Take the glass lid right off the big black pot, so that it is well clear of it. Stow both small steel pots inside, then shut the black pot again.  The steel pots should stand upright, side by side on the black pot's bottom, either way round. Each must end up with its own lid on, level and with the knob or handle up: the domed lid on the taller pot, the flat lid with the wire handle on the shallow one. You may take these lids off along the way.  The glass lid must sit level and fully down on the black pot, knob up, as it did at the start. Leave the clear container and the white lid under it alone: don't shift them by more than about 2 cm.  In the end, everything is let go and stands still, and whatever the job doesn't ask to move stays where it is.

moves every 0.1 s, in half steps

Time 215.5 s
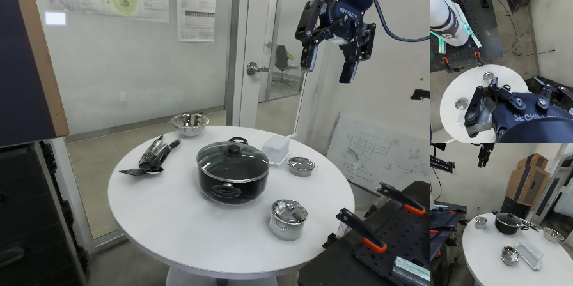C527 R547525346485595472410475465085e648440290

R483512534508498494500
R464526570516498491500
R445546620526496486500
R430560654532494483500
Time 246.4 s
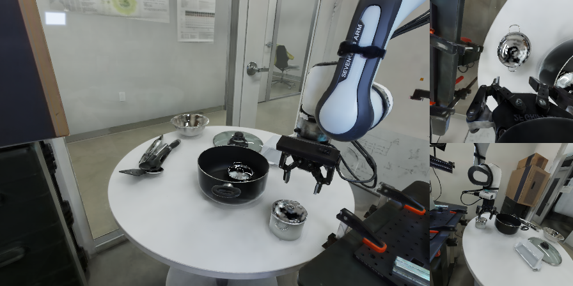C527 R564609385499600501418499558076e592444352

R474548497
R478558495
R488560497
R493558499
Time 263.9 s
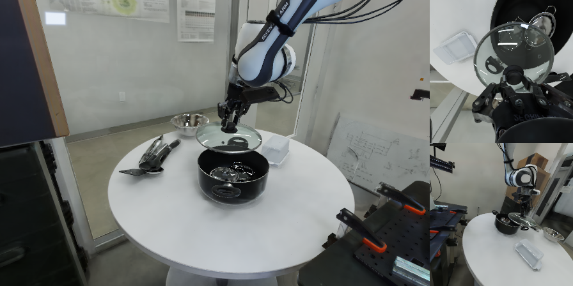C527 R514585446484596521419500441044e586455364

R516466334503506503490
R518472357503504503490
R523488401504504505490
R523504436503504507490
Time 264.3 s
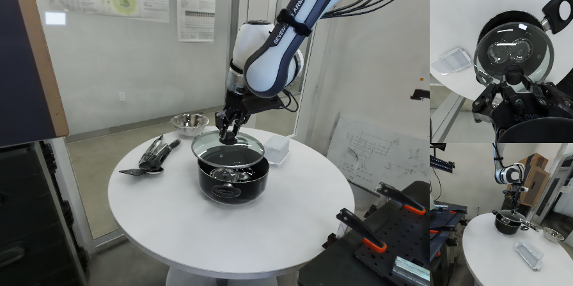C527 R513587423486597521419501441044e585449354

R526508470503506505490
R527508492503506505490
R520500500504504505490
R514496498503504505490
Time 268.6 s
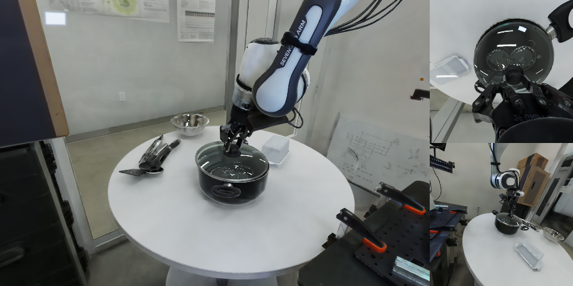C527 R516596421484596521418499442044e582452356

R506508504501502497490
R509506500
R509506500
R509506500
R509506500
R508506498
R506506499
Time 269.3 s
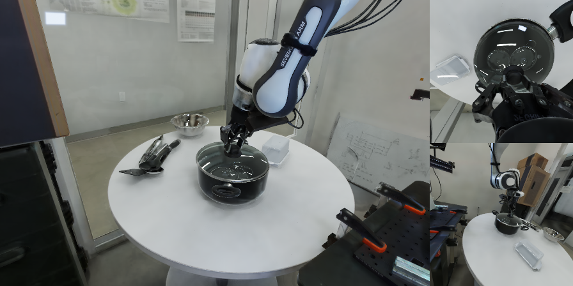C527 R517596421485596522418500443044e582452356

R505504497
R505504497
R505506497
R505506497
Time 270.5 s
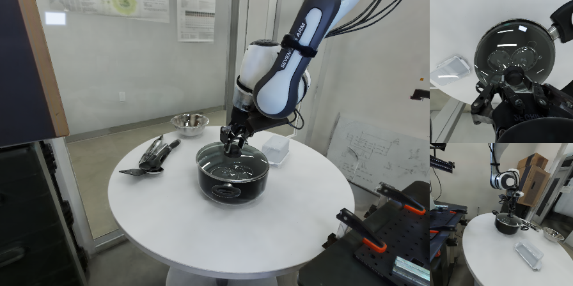C527 R517597421485596522418500443055e581452356

R502500499497500499535
R507464490497500497526
R512432479496500495516
R510422478497498497507
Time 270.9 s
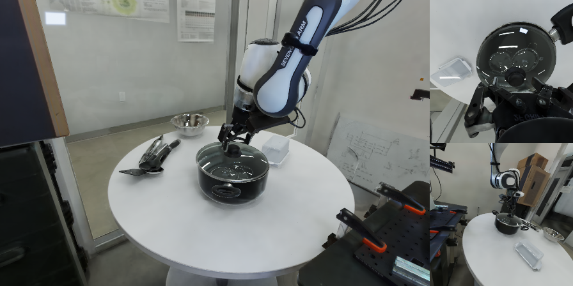C527 R518595421487597521417501444086e582451355

R508422479
R503440483499498503500
R500460491
R500476491
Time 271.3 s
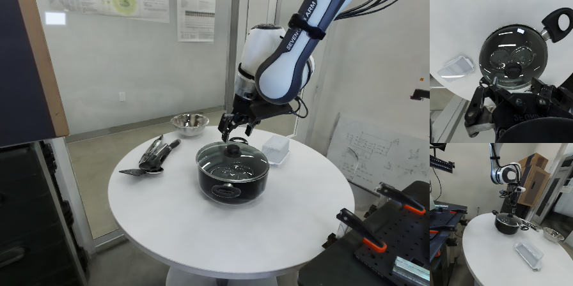C527 R518588420486597522417501444085e586447352

R501484493
R500486491
R500486491
R500486491
R500486491
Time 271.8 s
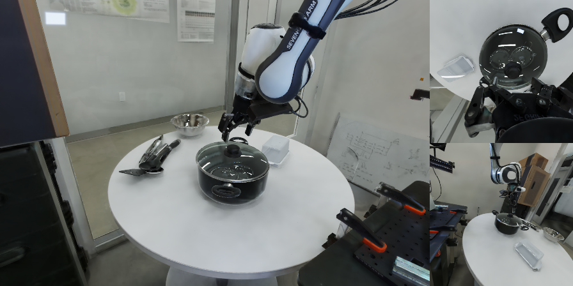C527 R518588420486597522417501444085e587447352

R501486493
R501488493
R502492495
R503498497
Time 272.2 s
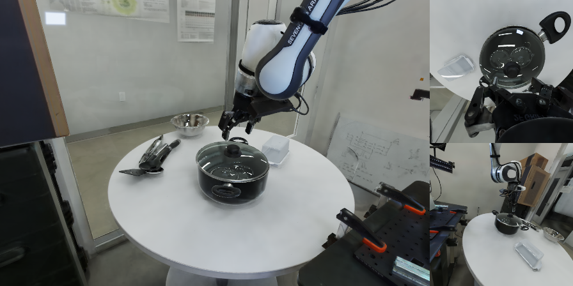C527 R518586419486597521418500443085e588446351

R501500497
hold
hold
hold
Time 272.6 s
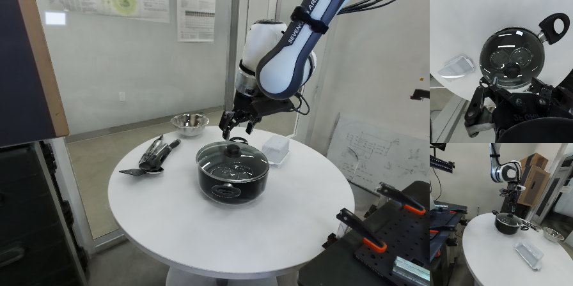C527 R519586419486597521418500443085e588445351

hold
hold
hold
hold
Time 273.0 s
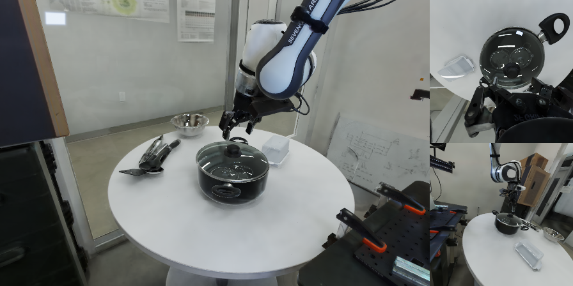C527 R519586419486597521418500443085e588445351

hold
hold
hold
hold
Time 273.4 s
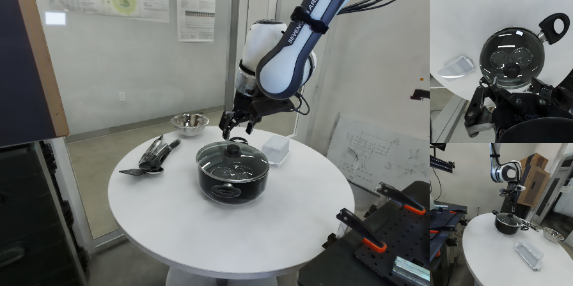C527 R519586419486597521418500443085e588445351

hold
hold
hold
hold
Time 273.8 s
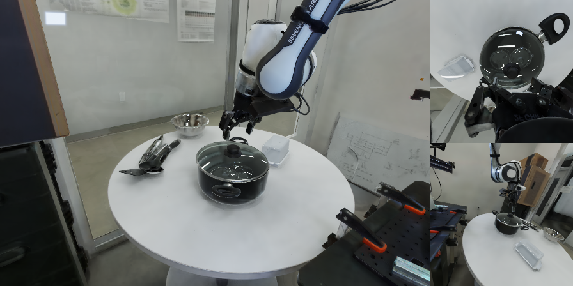C527 R519586419486597521418500443085e588445351

done
